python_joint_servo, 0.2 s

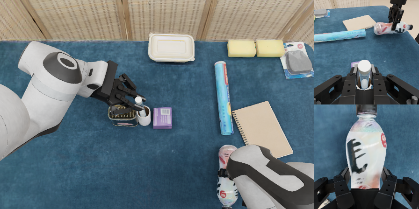R joints 21 0 -16 -163 60 160 84, 352 -215 62, 9 31 -95, 0 95 31, 58. L joints -7 12 10 -129 -63 116 92, 511 109 183, -1 -78 -62, -100 2 -1, 21. Camera 253 21 862, 36 4 -93, 15 -99 1
right.servo_j([0.374, -0.002, -0.287, -2.839, 1.039, 2.786, 1.464])
right.gripper.move(0.058)
left.servo_j([-0.115, 0.216, 0.170, -2.252, -1.103, 2.018, 1.604])
left.gripper.move(0.021)

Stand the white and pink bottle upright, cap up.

right.servo_j([0.337, -0.155, -0.294, -2.909, 0.916, 2.767, 1.566])
right.gripper.move(0.018)
left.servo_j([-0.106, 0.213, 0.167, -2.251, -1.101, 2.014, 1.604])
left.gripper.move(0.000)
